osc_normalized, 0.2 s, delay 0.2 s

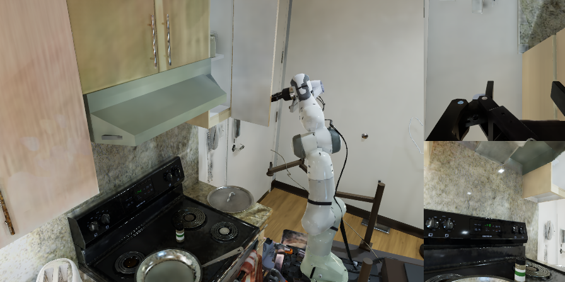R 403 -630 700, 91 -20 -37, 22 97 1, 69. Camera 81 1318 1340, 30 -85 -43, -94 -33 0

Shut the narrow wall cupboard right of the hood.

[0.058, 0.223, -0.001, -0.002, 0.003, -0.001, -0.57]
